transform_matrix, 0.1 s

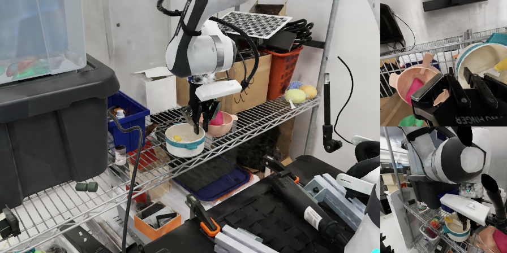R 621 -91 56, 0 0 -100, 10 100 -1, 30. Camera -100 467 555, 72 -51 -47, -58 -81 0
matrix: -0.995 0.097 -0.004 0.621 0.097 0.995 -0.005 -0.091 0.003 -0.005 -1.000 0.056; gripper: 0.030

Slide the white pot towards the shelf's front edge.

matrix: -0.996 0.092 0.002 0.621 0.092 0.996 -0.001 -0.091 -0.002 -0.001 -1.000 0.055
